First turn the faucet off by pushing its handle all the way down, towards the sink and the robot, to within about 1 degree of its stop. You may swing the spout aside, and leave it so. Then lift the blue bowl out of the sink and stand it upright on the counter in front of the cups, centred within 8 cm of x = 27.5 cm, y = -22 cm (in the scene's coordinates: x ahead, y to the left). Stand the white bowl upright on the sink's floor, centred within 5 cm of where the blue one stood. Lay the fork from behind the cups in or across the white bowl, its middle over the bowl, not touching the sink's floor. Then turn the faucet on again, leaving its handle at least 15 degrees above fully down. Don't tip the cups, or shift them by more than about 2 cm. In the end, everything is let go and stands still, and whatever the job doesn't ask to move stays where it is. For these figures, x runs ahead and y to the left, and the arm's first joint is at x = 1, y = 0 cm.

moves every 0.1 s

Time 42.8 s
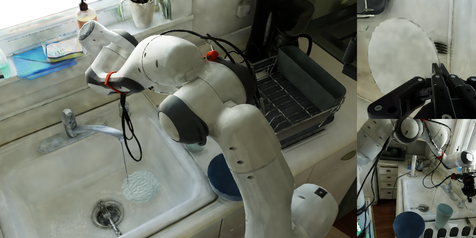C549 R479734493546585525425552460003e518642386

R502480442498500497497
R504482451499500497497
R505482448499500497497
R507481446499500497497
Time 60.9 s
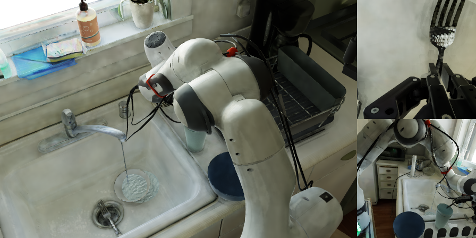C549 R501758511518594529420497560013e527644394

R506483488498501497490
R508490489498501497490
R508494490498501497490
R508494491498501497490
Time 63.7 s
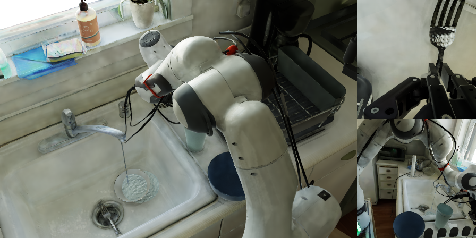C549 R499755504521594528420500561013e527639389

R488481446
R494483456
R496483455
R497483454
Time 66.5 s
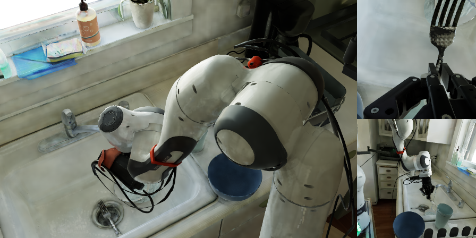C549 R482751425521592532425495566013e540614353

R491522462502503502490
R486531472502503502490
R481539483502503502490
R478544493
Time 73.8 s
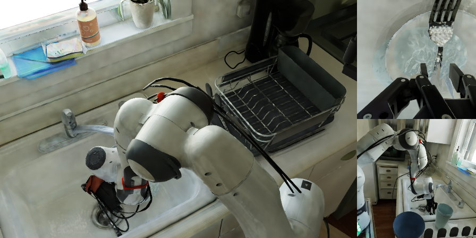C549 R462805440521592535430489570035e500652373

hold
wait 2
R496486495501496500500
R493474490501491499500
R488455482502484498493
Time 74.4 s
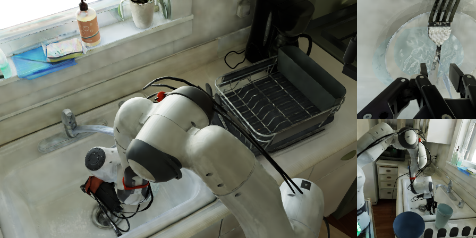C549 R460802439519591537426489567034e501650371

R485440474502479498493
R483431469502475497485
R484427466501473496489
R485427467501473496483
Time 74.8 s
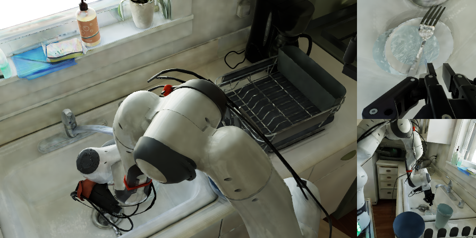C549 R452784431510590543413487547016e506637363

R486428471501473495491
R487430479502473494488
R486432485503473493494
R484436493503472493494
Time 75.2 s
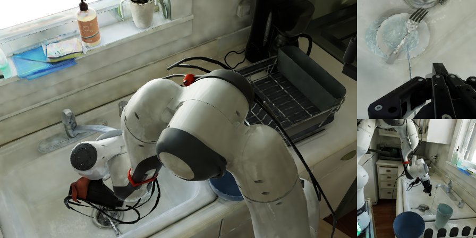C549 R446767425500589545404488524002e516627357

R482439498503472493500
R481443507503472493500
R480446513503473493500
R477449521503473494500
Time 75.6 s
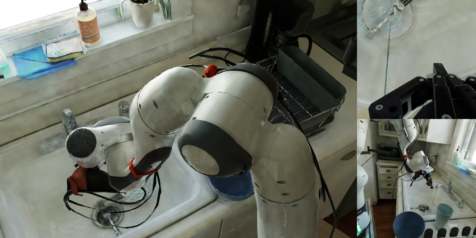C549 R439748425489587547401492492000e526620355

R473451526502473494500
R465453535502473495500
R459455543502473496500
R459463545502476496500
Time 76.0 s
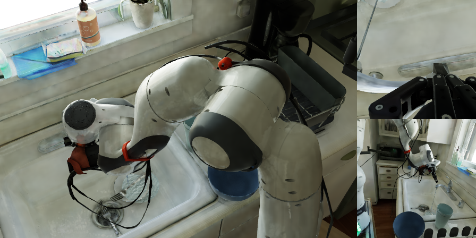C549 R431733433481587546406497467000e530618356

R461470544502479497500
R464480540501482497500
R466488536500487498500
R467493535500491498500
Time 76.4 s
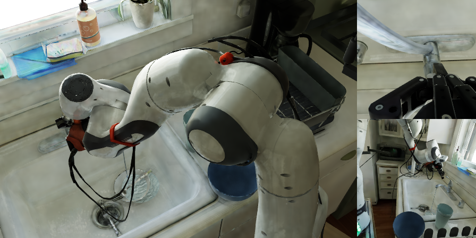C549 R424724443475586544412499452000e529620360

R470496532499494499500
R473497530499497499500
R479500523498498498500
R481500521
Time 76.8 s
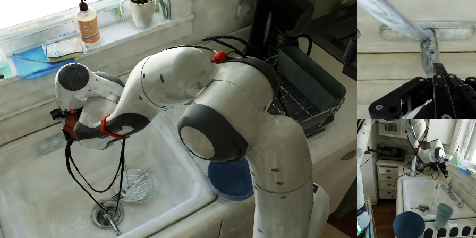C549 R420722449473586544414499449000e526622363

R482499520
R483498520
R485500517
R486500516
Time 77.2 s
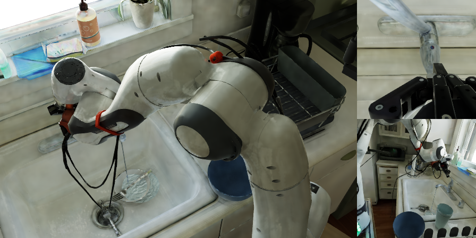C549 R417721453473586544414500449000e524624365

R487501515
R487501515
R487500516
R487501515
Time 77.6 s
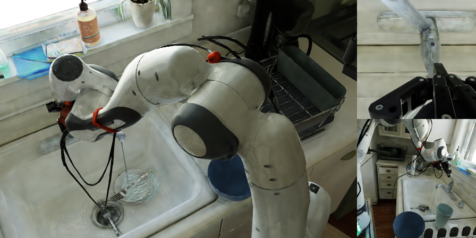C549 R416720455474586544414500449000e523625366

R488501513
R490502510
R491503508
R492503507
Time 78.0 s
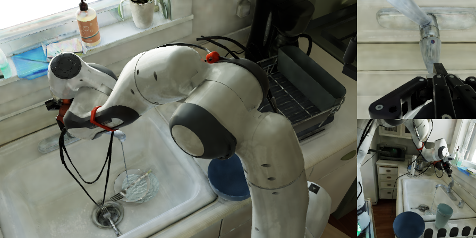C549 R415720456474586544414500449000e523626367

R492503507
R493503507
R493503506
R494501505
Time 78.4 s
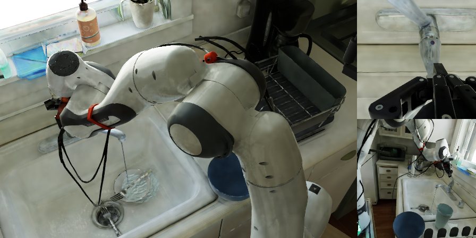C549 R414721457475587542414500449000e522627368

R496499504
R498498502
R499498500
R500498499
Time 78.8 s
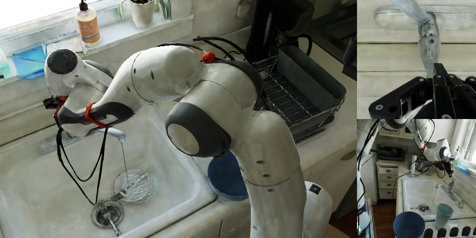C549 R413721459475587542414500449000e521628369

R501498498
R502499499
R502499499
R502499499
R502499499
R502499499
R502499499
R502499499
R502499499
R502499499
R502499499
R502499499
R502499498
R508498488500500500514
R515497477500500500510
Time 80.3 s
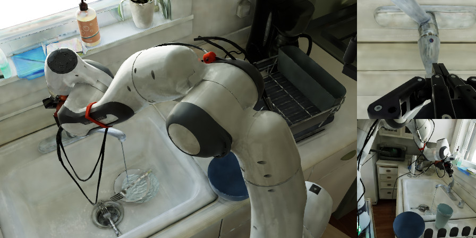C549 R413720458475587542414500449008e522627368

R522483464500500500540
R526468455501500501540
R527453455501501501540
R528443458501501501540
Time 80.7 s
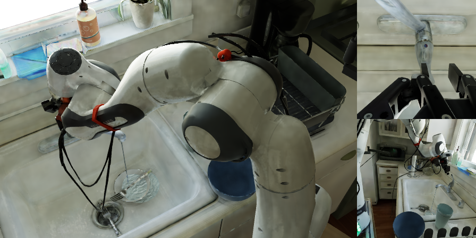C549 R418711448473587542415499447038e529620361

R526449466501502500540
R521459473500502499540
R514479481499502499535
R507494488498502499526
